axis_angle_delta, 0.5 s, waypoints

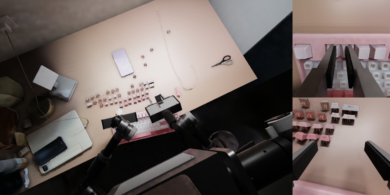R 361 -157 57, 66 -2 -75, -2 -100 2, 58. L 331 45 47, 14 -3 -99, -21 -98 0, 10. Camera 178 -16 1042, 20 -10 -97, -42 -91 0

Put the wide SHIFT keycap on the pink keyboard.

right position: 1.7 -6.9 2.0; rotation: -0.17 0.51 0.84 49.1; gripper: 6.5
left position: 0.0 0.0 0.0; rotation: -0.47 0.77 0.42 0.1; gripper: 1.0
